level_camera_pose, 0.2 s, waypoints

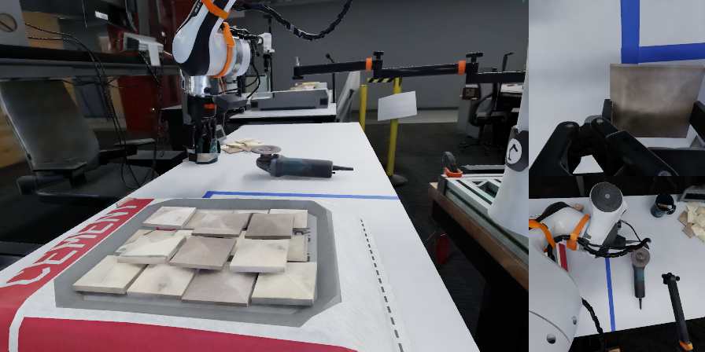R -190 199 813, -16 99 3, -28 -1 -96, 74. Camera 310, -2 31 95, 100 6 0
R452550453484599503472499404074

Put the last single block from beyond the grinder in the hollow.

R454544431482598505474500403048
